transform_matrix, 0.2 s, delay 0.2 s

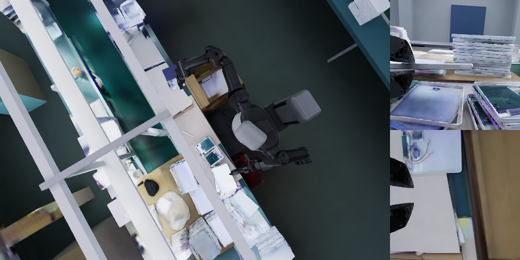R 251 -637 124, 20 12 -97, 10 98 14, 23. L 268 284 120, 96 -14 -23, -24 -4 -97, 10. Camera 383 -145 1529, -3 -5 -100, -86 52 0
right matrix: -0.973 0.104 0.205 0.251 0.130 0.984 0.120 -0.637 -0.189 0.144 -0.971 0.124; gripper: 0.023
left matrix: -0.126 -0.242 0.962 0.268 -0.989 -0.041 -0.140 0.284 0.073 -0.969 -0.234 0.120; gripper: 0.010

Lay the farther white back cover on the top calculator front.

right matrix: -0.985 0.104 0.135 0.236 0.103 0.995 -0.015 -0.677 -0.136 -0.001 -0.991 0.076; gripper: 0.024
left matrix: -0.109 -0.229 0.967 0.265 -0.993 -0.023 -0.118 0.292 0.049 -0.973 -0.224 0.090; gripper: 0.000
